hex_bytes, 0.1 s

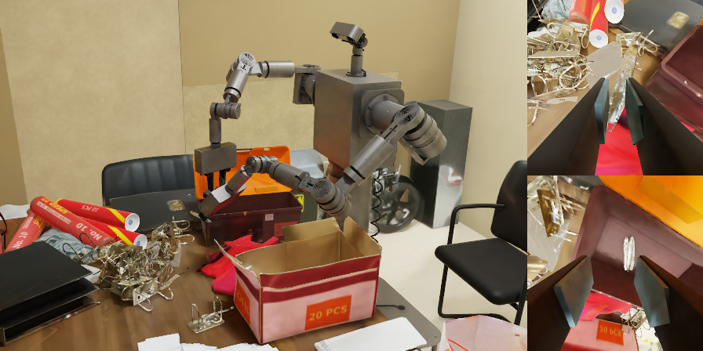R -170 730 1891, -1 100 -1, 77 1 64, 40. L -190 753 1687, -56 74 36, 52 -2 85, 15. Camera 934, 0 34 94, 100 0 0

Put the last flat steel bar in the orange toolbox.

80080080080080080083A83285B7B7800800800FFF
